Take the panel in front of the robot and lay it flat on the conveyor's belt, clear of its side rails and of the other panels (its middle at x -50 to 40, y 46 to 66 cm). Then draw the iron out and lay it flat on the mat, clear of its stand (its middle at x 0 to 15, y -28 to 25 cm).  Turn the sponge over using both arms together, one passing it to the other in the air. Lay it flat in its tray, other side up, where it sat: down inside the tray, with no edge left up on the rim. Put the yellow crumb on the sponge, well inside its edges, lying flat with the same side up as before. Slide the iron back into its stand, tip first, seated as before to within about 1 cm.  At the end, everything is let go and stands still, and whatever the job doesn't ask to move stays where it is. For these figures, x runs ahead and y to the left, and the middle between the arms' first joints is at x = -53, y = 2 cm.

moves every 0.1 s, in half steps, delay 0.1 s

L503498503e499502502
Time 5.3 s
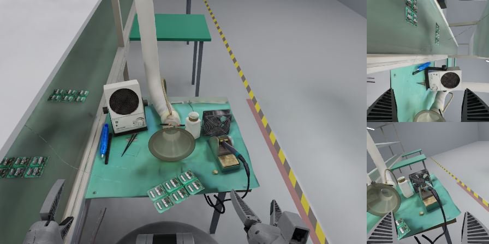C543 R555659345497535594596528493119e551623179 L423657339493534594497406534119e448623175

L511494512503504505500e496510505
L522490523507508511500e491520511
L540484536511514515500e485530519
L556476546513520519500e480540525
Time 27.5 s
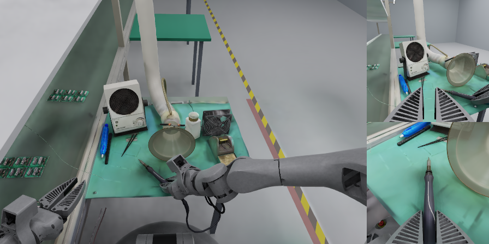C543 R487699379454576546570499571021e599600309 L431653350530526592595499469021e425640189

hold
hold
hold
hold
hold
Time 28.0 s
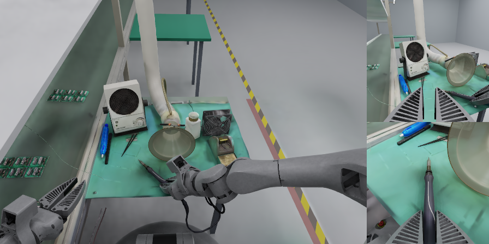C543 R487700379454576546570499571021e598600309 L431653350530526592595499469021e425640189

hold
hold
R500500500500500500525
R500498500500500500525
R504474495500498497522
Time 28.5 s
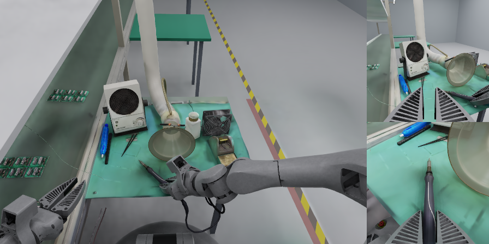C543 R487700379454576546570499571032e599599309 L431653350530526592595499469021e425640189

R505448491501496496500
R530436499503486487500
R553438508507478479500
R572458520508476475500
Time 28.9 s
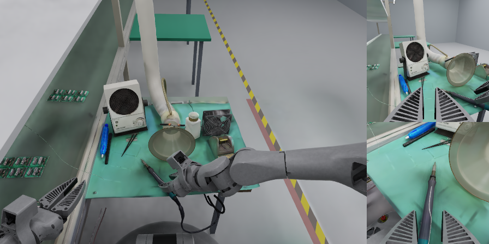C543 R490692377455578544565494576044e600594309 L431653350530526592595499469021e425640189

R577480520505476475500
R556490517504484483500e512492489
R556490520506486484495e512496489
R568500512504480480495
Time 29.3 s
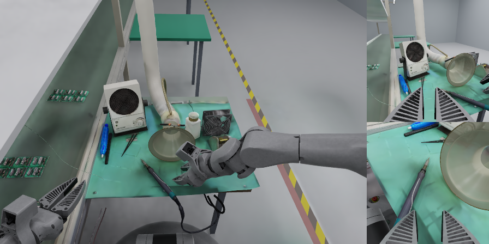C543 R502687380460582540550483585043e603587307 L431653350530526592595499469021e425640189

R555498512503486484500
R556490517504486483500
R568494518505480478500
R554492516504486485500
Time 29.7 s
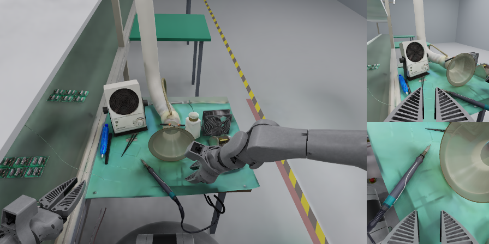C543 R513688382465586537535475590039e605585306 L431653350530526592595499469021e425640189

R553490518504486485495
R567492519505480478495
R552488519504486485500e508496491
R552486519504486485500e510500488
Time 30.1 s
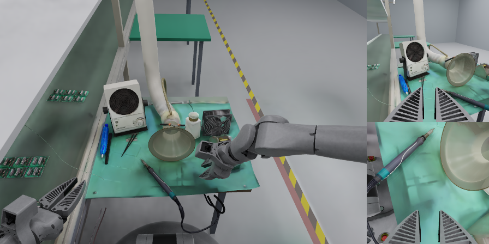C543 R524687385471589536520469593034e606581304 L431653350530526592595499469021e425640189

R568494515504482480500
R554498511503488484500
R546490520506486487500
R562496520505480481500
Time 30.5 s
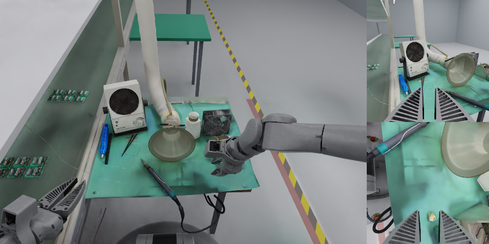C543 R535687387478591535505465594034e608580302 L431653350530526592595499469021e425640189

R548494517503486487500
R542502519505486488496
R549514520504484485500
R546516517503486487500
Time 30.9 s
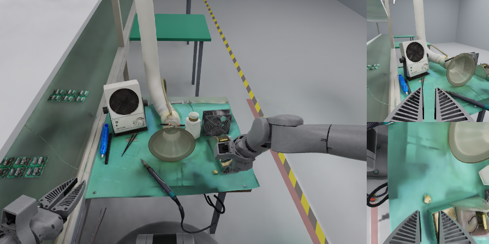C543 R546688390484592535490463592030e609579300 L431653350530526592595499469021e425640189

R531510515504490493500e505512494
R525510510502494494500e505514494
R522516505501496496500
R516514506501496496500
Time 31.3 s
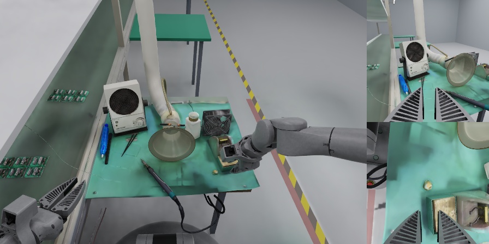C543 R553691393487592536481462591029e609580299 L431653350530526592595499469021e425640189

R516514503501496496500
R514512501
R512510502500498497500
R510508503
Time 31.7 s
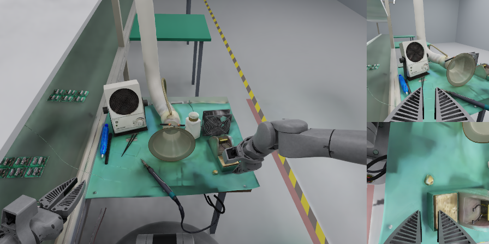C543 R555693394489592536478462590029e609581299 L431653350530526592595499469021e425640189

R510508500500498497500
R510510500
R508508499500498497500
R506506499
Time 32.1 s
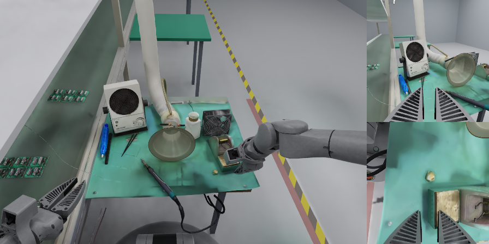C543 R557694395490593536476462589029e609581300 L431653350530526592595499469021e425640189

hold
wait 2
L503504505e503504503
L510514519e503516518
L521530541501502498500e503532537
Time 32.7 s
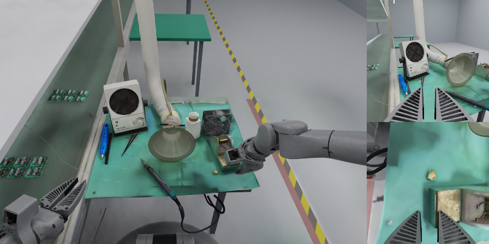C543 R557695395490593536475462589029e609581300 L431654351530526592595500469021e425641191

L534542562503504500500e504546558
L560546581504508501500e505556579
L592548596505514504500e507562599
L622550606505520509500e507562617
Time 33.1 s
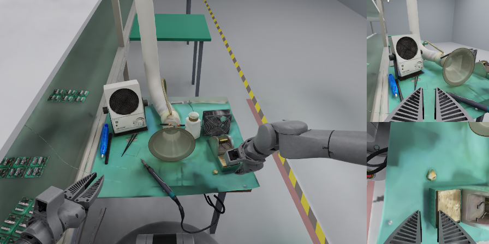C543 R558695395490593536475463589029e609581300 L442664364534525590593500464021e427650203

L655544610506526515500e508556631
L683534605507532524500e512546642
L702524594510536532500e516534648
L709516579515540538500e517520646
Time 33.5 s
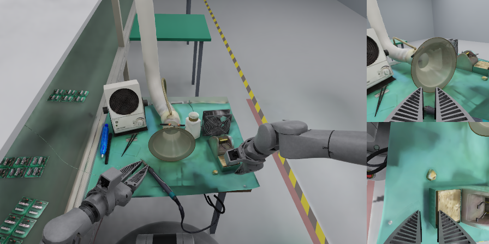C543 R558695395490593536475463589029e609581300 L477675384548529583584513447021e429660229

L705514563518540544500e517506643
L690514546522540549500e517494636
L664514534525536552500e517486623
L636514524526534550500e516478609
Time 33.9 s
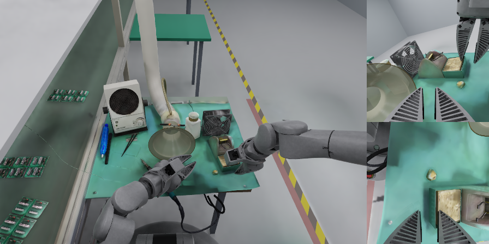C543 R558695395490593536475463589029e609581300 L518681393559538571556544430021e433661256

L604514518524528546500e513476594
L577514514521524541500e513476575
L551510511517518530500e509480555
L531504507512510517500e504488532
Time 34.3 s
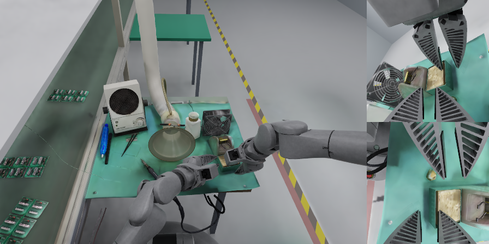C543 R558695395490593536475463589029e609581300 L538685396559546566524568431021e436657273

L512500505506504508500e501494514
L501498506
hold
hold
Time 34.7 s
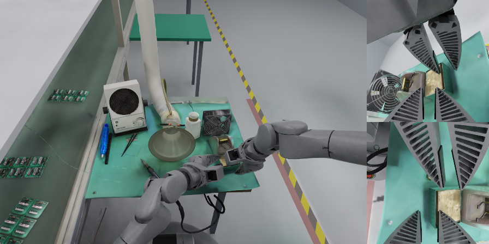C543 R558695395490593536475463589029e609581300 L541686396559547566518571432021e436656276

hold
R502504501
R502508501
R499506502
R499506502
R497506503
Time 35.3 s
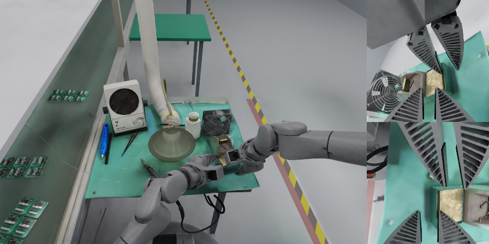C543 R558696395490593536475463590029e609581300 L541686397559547566518572433021e436656276

R497506503
R496504502
R496504502
R495504503
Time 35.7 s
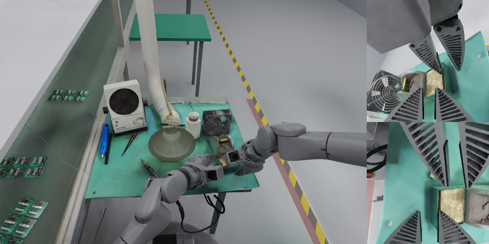C543 R558697395491593536475463589029e609582300 L541686397559547566518572433021e436656276

R495506503
R495506503
R495502503
R494500501
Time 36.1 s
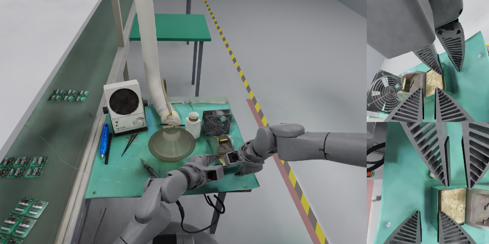C543 R558699396491593536475463589030e608582301 L541686397559547566518572433021e436656276

R493498499
R493498499
R493498499
R494498501
R496498499
R497498500
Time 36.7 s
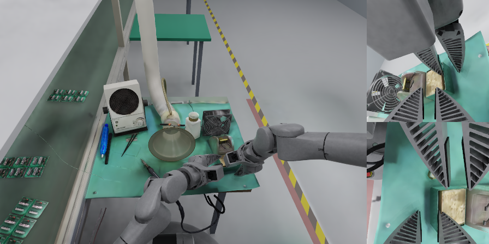C543 R558699396491593536475463589030e608583301 L541686397559547566518572433021e436656276

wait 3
R497496503
R498496506
R499488507
R501484506
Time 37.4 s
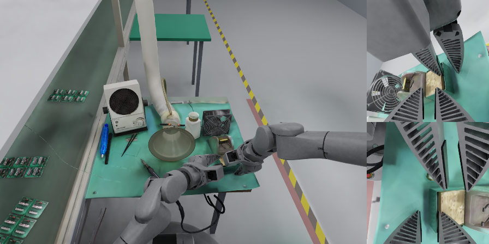C543 R557698396490593536475463590030e608582301 L541686397559547566518572433021e436656276

R501478506
R499476504
R499476507
R501478508
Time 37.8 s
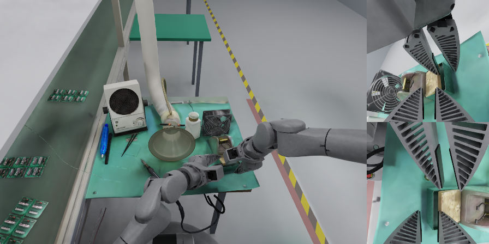C543 R557695396490593536475463590030e608581301 L541686397559547566518572433021e436656276

R501478511
R500478513
R499478514
R499480517
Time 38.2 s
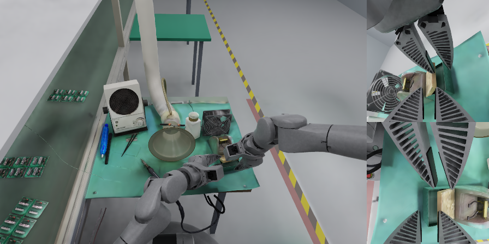C543 R557692397490593536475463590030e608580301 L541686397559547566518572433021e436656276

R500486513
R502492507
R502496504
R502498504
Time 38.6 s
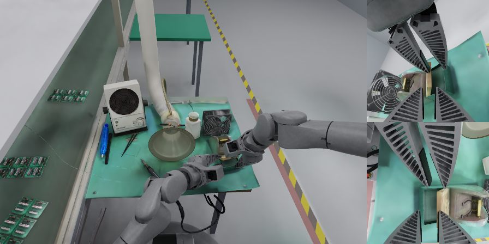C543 R557690399490593536475463589030e608579302 L541685397559547566518572433021e436656276

R500498503
R500498503
R500498503
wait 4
L506504505
L511508512497500500500
L517506514
L517504514
L517506514
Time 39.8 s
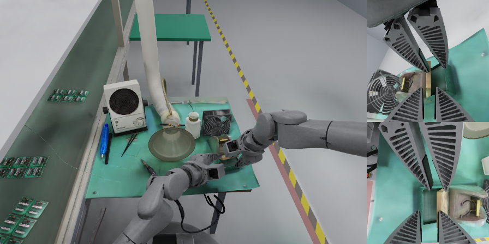C543 R556690399490593536475463589030e607579302 L542687399558548566518571432021e438655279

L518506512
L515504507
L512502505
L512502505
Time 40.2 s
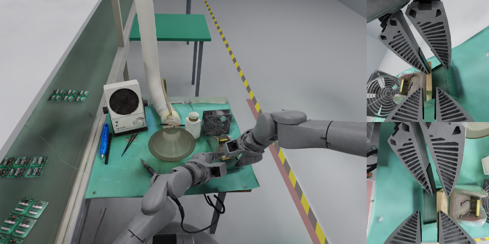C543 R557690399490593536475463589030e607579302 L544689402558548566518571432021e439654281

L513502506
L512502505
L510502503
L510502503
